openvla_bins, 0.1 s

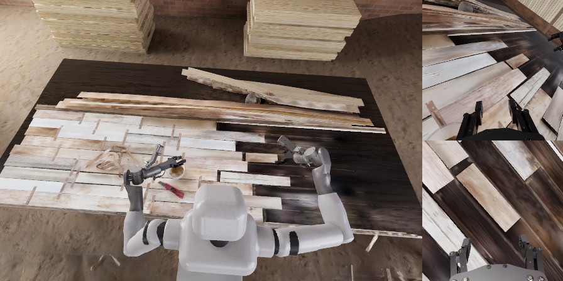R 400 96 1224, -31 8 95, 66 -70 27, 72. L -166 107 1198, 80 -28 54, 60 32 -73, 41. Camera 1256, 2 -51 -86

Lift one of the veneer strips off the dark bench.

119 125 144 119 129 107 255 150 131 130 122 141 125 142
